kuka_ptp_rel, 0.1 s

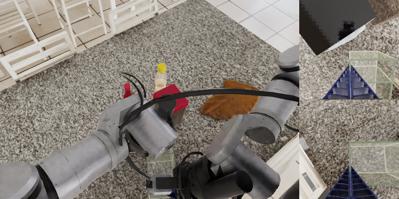R joints -57 -17 87 -111 -25 74 -39, 199 113 89, 23 39 -89, 87 -50 0, 3. L joints -67 48 -84 -105 54 62 36, 344 95 88, 20 -12 -97, -50 -87 1, 3. Camera 121 230 770, 46 -30 -84, -55 -83 0

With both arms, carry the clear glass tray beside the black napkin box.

R: PTP_REL {A1 -0.90, A2 -1.12, A3 0.27, A4 -0.71, A5 -1.40, A6 -1.47, A7 -2.40}
R: GRIP(0.0)
L: PTP_REL {A1 0.50, A2 0.77, A3 0.42, A4 -0.98, A5 -0.57, A6 0.81, A7 -2.79}
L: GRIP(0.0)
